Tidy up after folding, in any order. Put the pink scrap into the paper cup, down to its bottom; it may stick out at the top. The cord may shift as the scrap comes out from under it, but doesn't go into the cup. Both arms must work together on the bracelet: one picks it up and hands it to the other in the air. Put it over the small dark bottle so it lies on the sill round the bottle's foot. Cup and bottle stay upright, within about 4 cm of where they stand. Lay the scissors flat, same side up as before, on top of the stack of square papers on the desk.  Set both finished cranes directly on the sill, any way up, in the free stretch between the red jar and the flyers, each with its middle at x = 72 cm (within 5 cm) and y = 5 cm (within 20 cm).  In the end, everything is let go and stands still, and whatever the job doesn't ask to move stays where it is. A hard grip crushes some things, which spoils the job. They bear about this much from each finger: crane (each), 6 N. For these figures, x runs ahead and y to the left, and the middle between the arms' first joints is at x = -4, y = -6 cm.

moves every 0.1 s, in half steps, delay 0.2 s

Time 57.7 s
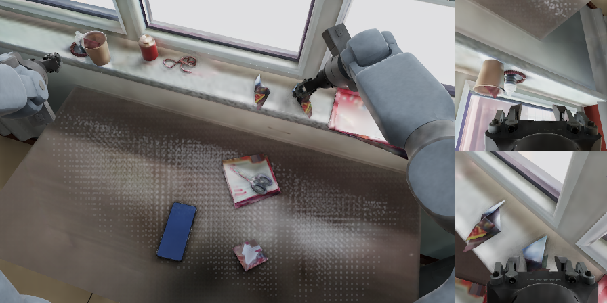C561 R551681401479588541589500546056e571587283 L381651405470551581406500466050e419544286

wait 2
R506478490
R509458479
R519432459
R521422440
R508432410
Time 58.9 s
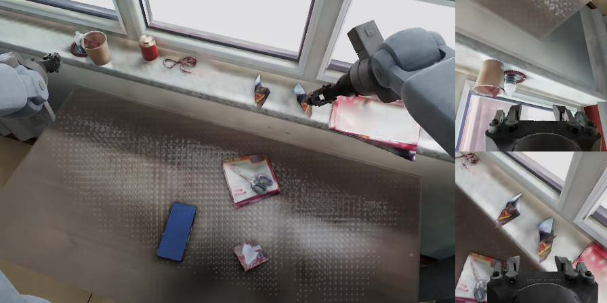C561 R554659373479588542589499546056e582561261 L381651405470551581406500466050e419544286

R499500480
R501500494e487488497
Re486490501
hold
hold
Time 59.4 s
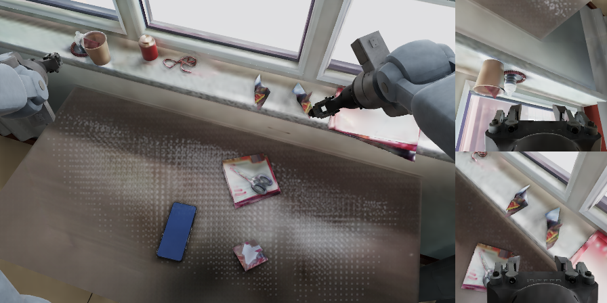C561 R554659369479588542589500546056e582556256 L381651405470551581406500466050e419544286

hold
hold
hold
hold
hold
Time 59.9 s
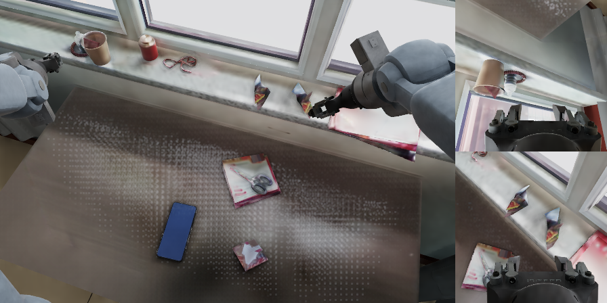C561 R554659369479588542589500546056e582555256 L381651405470551581406500466050e419544286

hold
hold
hold
hold
hold
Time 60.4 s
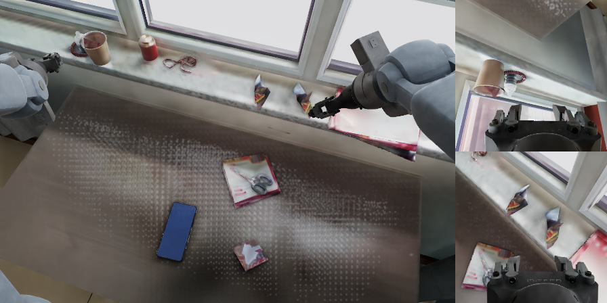C561 R554659369479588542589500546056e582555256 L381651405470551581406500466050e419544286

hold
hold
hold
hold
hold
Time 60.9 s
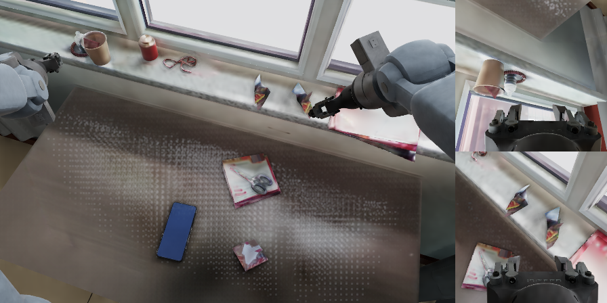C561 R554659369479588542589500546056e582555256 L381651405470551581406500466050e419544286

done
